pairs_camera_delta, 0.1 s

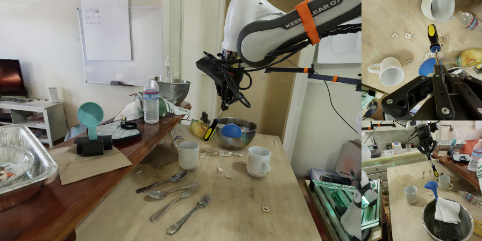R 158 -51 737, -2 76 65, -46 -59 67, 7. Camera 458, 3 -95 -32

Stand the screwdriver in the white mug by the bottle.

position x=-61 y=+9 z=+7 rotation rx=+9.4 ry=-5.9 rz=-2.2 grip=-7
